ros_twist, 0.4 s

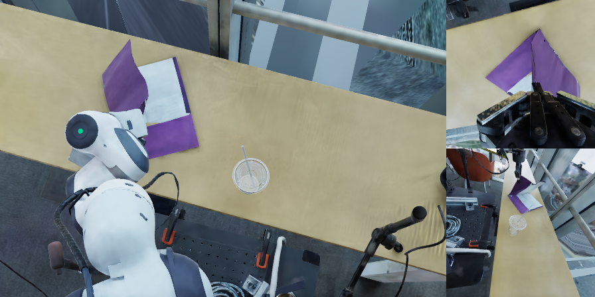R 483 304 177, 29 0 -96, 21 98 6, 2. Camera 177 -35 1422, 26 7 -96, 28 -96 0

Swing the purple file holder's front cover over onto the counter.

twist: {linear: {x: -0.072, y: 0.118, z: 0.016}, angular: {x: -0.55, y: -0.38, z: 0.27}}
gripper: {position: 0.000}
